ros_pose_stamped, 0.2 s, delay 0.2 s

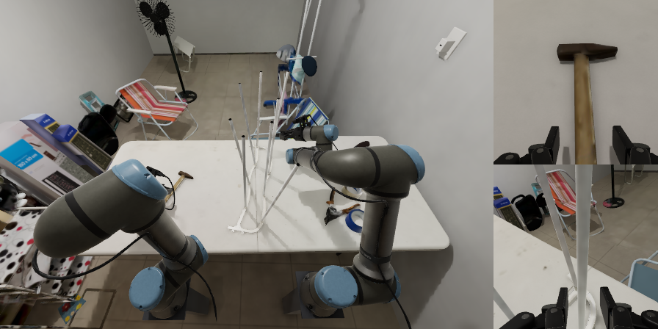R 753 -215 195, 57 65 -51, 67 -72 -17, 35. L 480 410 68, 49 -22 -84, -43 -91 -1, 56. Camera -93 -22 970, 63 0 -78, -1 -100 -1
right_pose: {position: {x: 0.7533, y: -0.2154, z: 0.1947}, orientation: {x: -0.822, y: -0.277, z: -0.431, w: 0.248}}
right_gripper: {position: 0.0353}
left_pose: {position: {x: 0.4797, y: 0.4103, z: 0.0675}, orientation: {x: 0.937, y: -0.211, z: 0.273, w: 0.056}}
left_gripper: {position: 0.0558}

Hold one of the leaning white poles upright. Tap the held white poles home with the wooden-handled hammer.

right_pose: {position: {x: 0.7750, y: -0.1943, z: 0.1957}, orientation: {x: -0.822, y: -0.277, z: -0.432, w: 0.248}}
right_gripper: {position: 0.0360}
left_pose: {position: {x: 0.5002, y: 0.4012, z: 0.0343}, orientation: {x: 0.937, y: -0.211, z: 0.273, w: 0.057}}
